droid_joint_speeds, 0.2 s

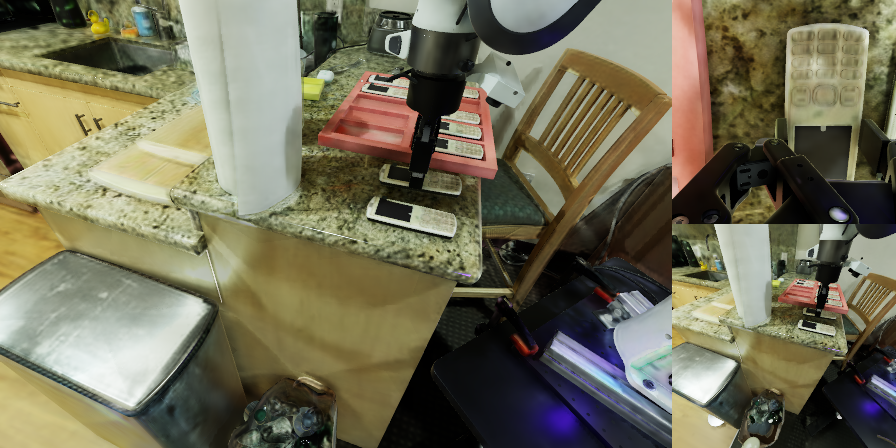R joints 16 -9 18 -140 3 130 -14, 375 254 36, -2 -2 -100, -71 70 0, 55. Camera 31 608 335, 64 -38 -66, -46 -88 6

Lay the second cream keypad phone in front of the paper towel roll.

[-0.01, 0.09, 0.00, -0.04, -0.02, 0.13, -0.01, 0.83]
